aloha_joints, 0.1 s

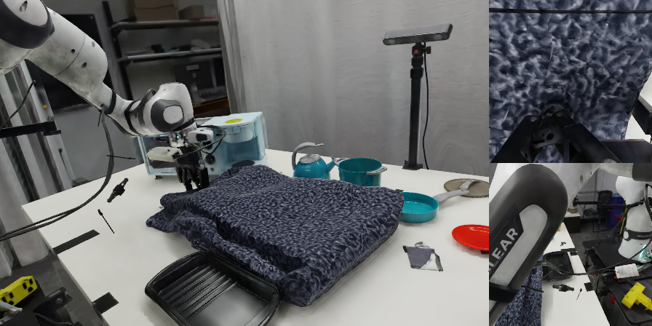R joints 42 61 -21 -75 23 131 16, 649 318 20, -2 -4 -100, -1 100 -4, 65. Camera 168 -477 394, 63 71 -31, 71 -69 -15
[0.735, 1.057, -0.369, -1.315, 0.393, 2.281, 0.271, 0.74]

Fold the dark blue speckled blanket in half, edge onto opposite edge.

[0.726, 1.070, -0.345, -1.314, 0.414, 2.325, 0.260, 0.28]
